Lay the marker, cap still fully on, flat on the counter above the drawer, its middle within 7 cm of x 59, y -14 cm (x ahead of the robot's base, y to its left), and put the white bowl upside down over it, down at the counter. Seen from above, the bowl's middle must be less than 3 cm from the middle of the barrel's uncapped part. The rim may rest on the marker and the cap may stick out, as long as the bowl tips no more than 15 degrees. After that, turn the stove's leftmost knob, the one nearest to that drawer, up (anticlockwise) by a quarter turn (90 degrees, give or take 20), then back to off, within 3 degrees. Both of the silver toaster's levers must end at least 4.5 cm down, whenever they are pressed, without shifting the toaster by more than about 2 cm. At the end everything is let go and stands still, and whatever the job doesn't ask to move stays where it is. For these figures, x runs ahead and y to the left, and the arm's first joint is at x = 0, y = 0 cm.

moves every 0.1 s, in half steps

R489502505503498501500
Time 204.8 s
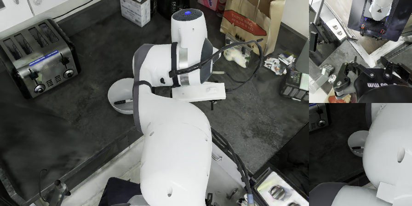C556 R533705380517598486401517499088e505625270

R478506509503494503500
R449512519509488507500
R425516528515484509500
R424516527515484509500
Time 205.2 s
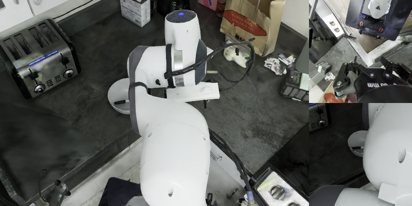C556 R526707383515598490401515494088e505625270

R420516526517482510500
R418516527518482512500
R412516527521480513500
R432512519517484510500
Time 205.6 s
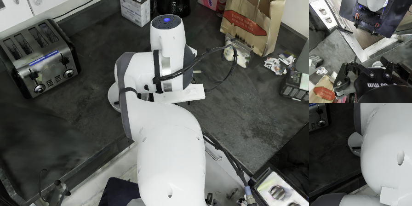C556 R514710388510599499401510486088e507626269

R430512520516484508500
R425512522517482510500
R414514527520480511500
R430512520517484510500
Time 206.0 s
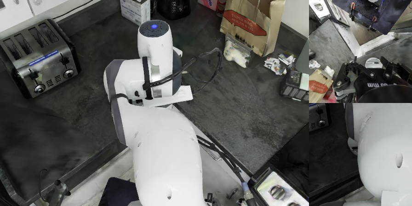C556 R503712392506600507403507479088e508626268

R428512521515484511500
R426514524517482510500
R414516529518480512500
R431514522515482509500
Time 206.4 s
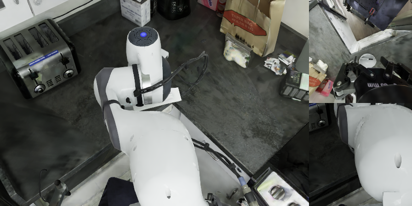C556 R492714396501599515404505471088e509626268

R428516525515482511500
R424518531515482511500
R413520536516480513500
R429518527513484510500
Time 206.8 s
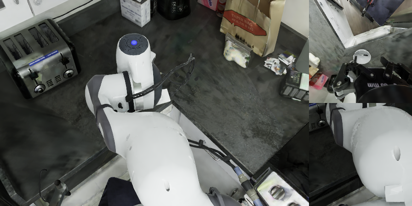C556 R480716400494597522407503463088e511625270

R427518528513482510500
R424518531515482511500
R413518536516480513500
R430518529513484510500
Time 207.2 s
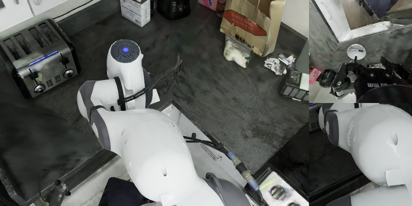C556 R469718404487595528410501456088e511624275

R428518530513482510500
R422518532515482511500
R415518535515480511500
R429518527513484510500
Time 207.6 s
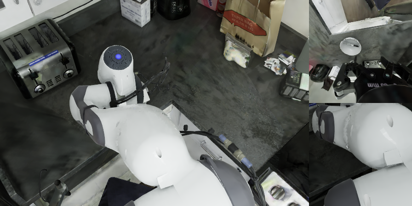C556 R458721407480592534414501448088e511622281

R435516527512486508500
R444512527510486509500
R448508526509488507500
R454506525509488507500
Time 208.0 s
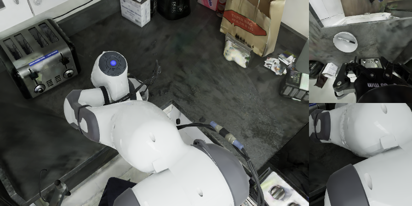C556 R450723410475590536418501443088e510621287

R460502525507490506500
R466500523507492506500
R476498521504494505500
R480498519504496505500
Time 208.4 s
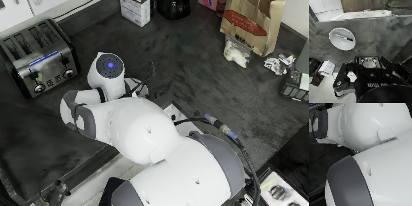C556 R446724411473589538420501440088e510621290

R480498519504496505500
R477498518506494504500
R475498519506494504500
R479498517504496505500
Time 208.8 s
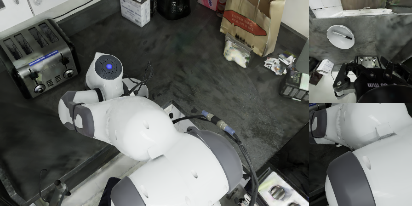C556 R444725412471588539421501439088e509621292

R485496515
R491496515
R493494514
R495494513
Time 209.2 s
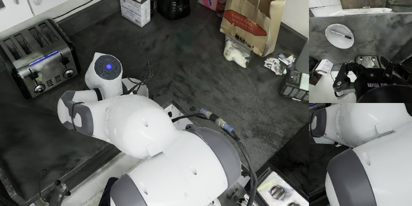C556 R443725412470587539421500439088e509621293

R494494511
R496496510
R497498508
R497500503
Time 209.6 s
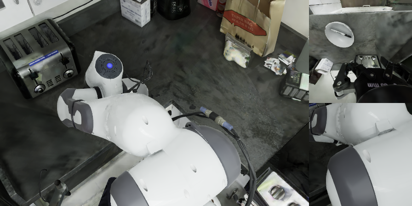C556 R442724414469587539421500438088e509621294

hold
hold
hold
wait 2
R495500509500500500460
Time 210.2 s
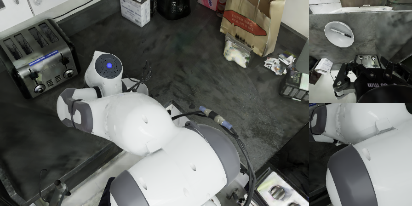C556 R442724414469587539421500438087e508621295

R490502517502500499460
R474508541502500499460
R459514562502500499460
R461516557500500500460
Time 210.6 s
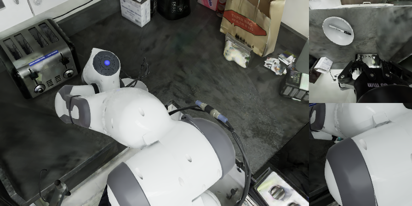C556 R439724418468586540422500438049e507621299

R456522566499500498460
R452522574499500498460
R447520582502502499467
R444520590502504499477
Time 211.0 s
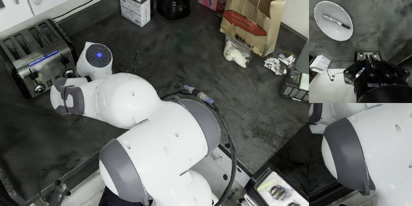C556 R432726428468586540422501437008e502623311

R444522594500504500488
R442524595
R442522595501504502500
R442522595
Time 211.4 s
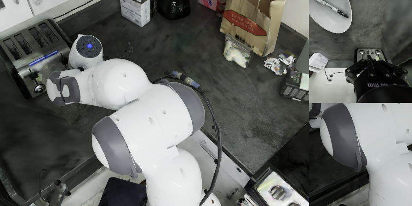C556 R424729440468585541422501438000e497627323

R442520595
R443520597501504502500
R442520595
R441520593500502500500
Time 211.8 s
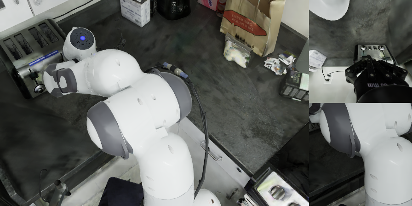C556 R416732452467584543422500438000e492633335

R440520592
R439522590499502498500
R455518570
R464520556
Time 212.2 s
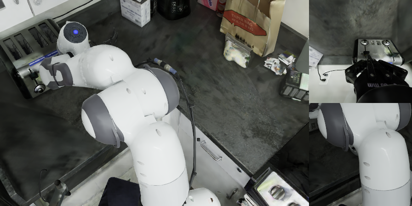C556 R408735464466583544422501438000e487640344

R474522543
R485526528
R493532516
R499544507497504497500
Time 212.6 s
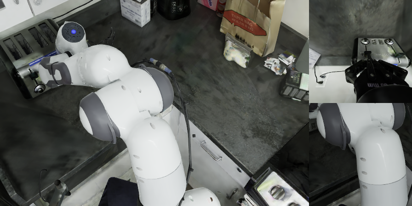C556 R405740467466583544422500438000e485645348

R502554504
R502562504
R502570504
R502570504
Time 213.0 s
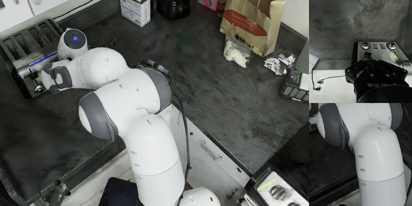C556 R405748467466584543422500438000e483648351

R502566504
R502548504
R502534504
R501508502
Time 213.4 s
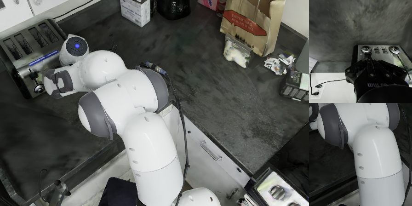C556 R405754468466583544421500438000e482651354

R502498499
R503468497
R502438495
R491410484
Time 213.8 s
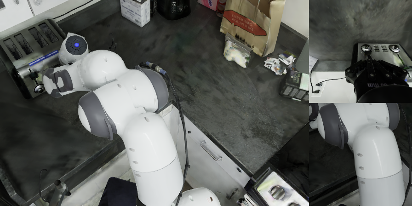C556 R404751469465582545421501438000e482650353

R483392468495502498500
R466406449494502496500
R453426437494502496500
R456452440496502495500
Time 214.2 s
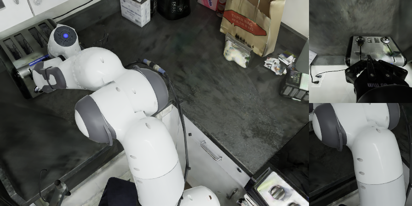C556 R397738464464582545422500437000e481646347

R455478437495504493500
R456492436495504493500
R456496434495506493500
R452498431495504493500
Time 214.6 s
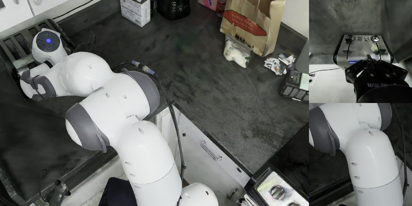C556 R387737457464582544422500437000e477645344

R450498430495504493500
R469498446495506493500
R483508459495506493500
R492516471495506493500
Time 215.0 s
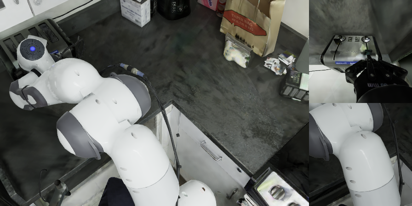C556 R377737448464582544422500437000e473645340

R504534483495506493500
R509550490496506495500
R513560495498504494500
R512560497
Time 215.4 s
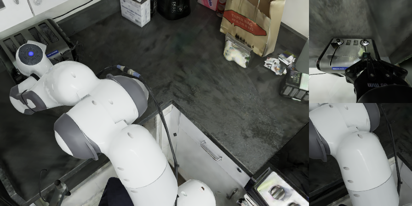C556 R376743447466584543422500437000e471647341

R510554498
R510538498
R510532498
R510526498
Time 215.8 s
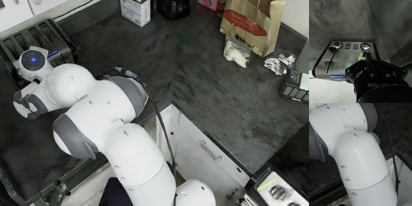C556 R376749447466584543422500437000e469649342

R510524498
R510524498
R510522498
R510522498
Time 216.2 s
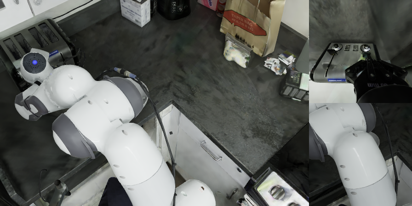C556 R377752447466584543422500437000e468650343

R510522498
R510518498
R507512497
R509510496
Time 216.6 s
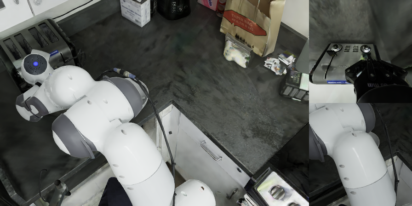C556 R377753447466583543422501437000e468651343

R509510496
R509510496
R509510496
R509510496
R509510496
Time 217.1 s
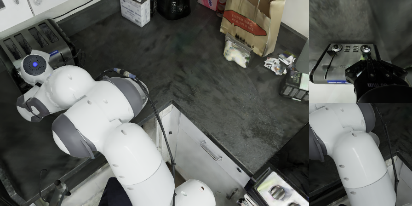C556 R377753447466583544421501438000e468651343

R509510496
R509510496
R509510496
R509510496
R509510496
R511500491
R516490487
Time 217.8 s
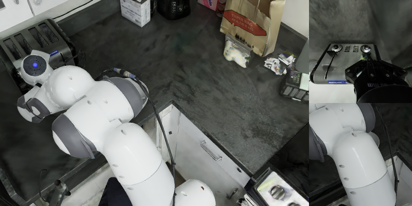C556 R377753447466583544421501438000e468651343

R531474476495506498540
R545456468493510499540
R564450465490522502536
R575444467488530503526
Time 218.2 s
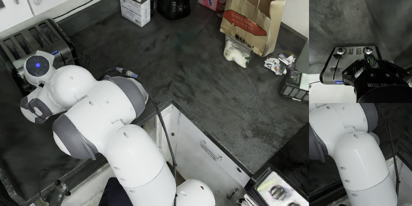C556 R382753445469584544418499443023e470648341

R581446471484540504517
R584454474483546505507
R585460476481548506500
R583466477480550508500
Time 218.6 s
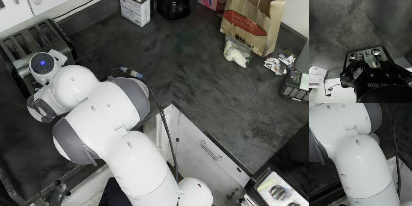C556 R397750444478587544406494465040e472642335

R582470477480550508500
R582470477480552508500
R580470478480552508500
R575470478479552511500
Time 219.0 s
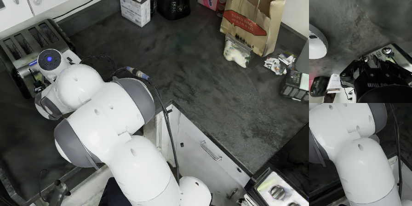C556 R411751444488590542401490493040e475638332

R575470478479552511500
R573470477479550511500
R573470477479550511500
R570470476479550513500
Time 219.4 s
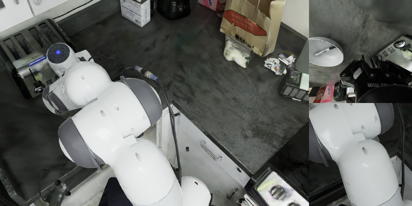C556 R425751443496593536403487521040e479635330

R568470476479552513500
R566472477479552513500
R564472478479552513500
R564472478479550513500
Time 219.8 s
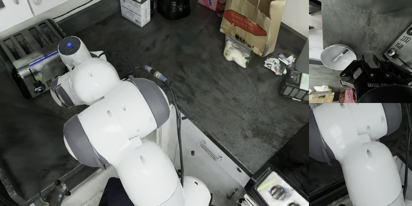C556 R439751443502596529413487548040e482633329

R564474478479550513500
R563474481478550515500
R563474481478550515500
R564472482480550515500
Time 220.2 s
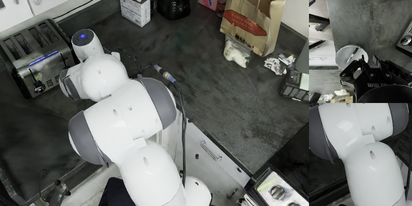C556 R452751441505598520429490570040e485632329

R562472483480550515500
R560472484480550515500
R554472484481548517500
R543470489483542516500
